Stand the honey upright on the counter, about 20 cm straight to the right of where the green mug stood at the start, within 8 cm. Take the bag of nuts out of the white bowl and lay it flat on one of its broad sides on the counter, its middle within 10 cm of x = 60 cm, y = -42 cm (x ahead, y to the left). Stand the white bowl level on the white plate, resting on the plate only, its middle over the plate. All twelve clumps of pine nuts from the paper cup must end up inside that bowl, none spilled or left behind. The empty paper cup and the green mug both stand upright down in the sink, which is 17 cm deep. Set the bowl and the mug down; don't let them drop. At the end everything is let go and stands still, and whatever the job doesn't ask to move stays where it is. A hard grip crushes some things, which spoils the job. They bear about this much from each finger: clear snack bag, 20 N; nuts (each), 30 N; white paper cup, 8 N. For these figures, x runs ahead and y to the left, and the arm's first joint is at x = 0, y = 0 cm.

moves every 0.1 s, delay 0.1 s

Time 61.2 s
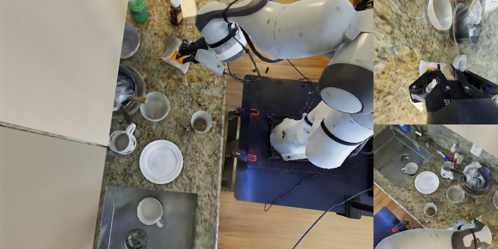C581 R493724354433574496427435519034e584594293

R496498455501486489500
R499499452501485489500
R499499447502483488500
R498499444503483487500
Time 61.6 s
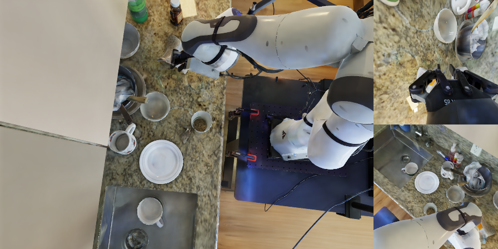C581 R489721343444582490417444504034e585593289

R498500443504482487500
R499502446504483487500
R504505457502487490500
R506509464502489489500
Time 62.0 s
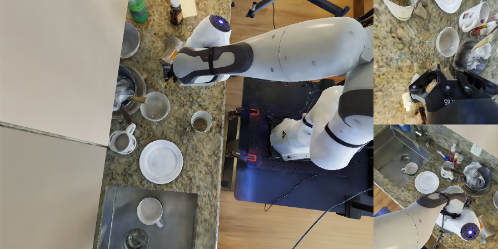C581 R484719329456589487412454485034e587591285

R509512470503490489500
R509513472503490489500
R509513474501491490500
R509515478501492490500
